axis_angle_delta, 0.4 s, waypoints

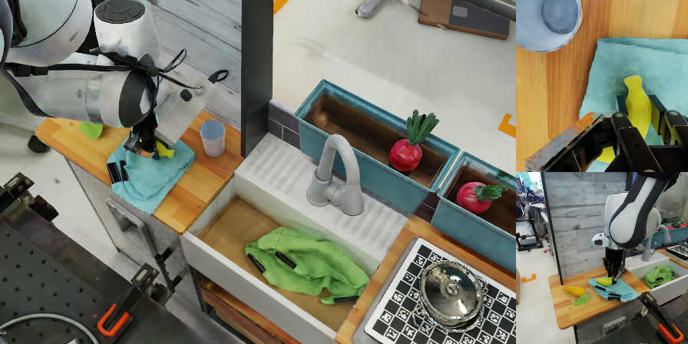R 578 100 31, 0 0 -100, -99 -15 0, 23. Camera 235 -401 876, 42 32 -85, 60 -80 0

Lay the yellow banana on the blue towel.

position: 0.0 0.0 -0.1; rotation: -0.28 -0.43 0.86 0.8; gripper: 0.1
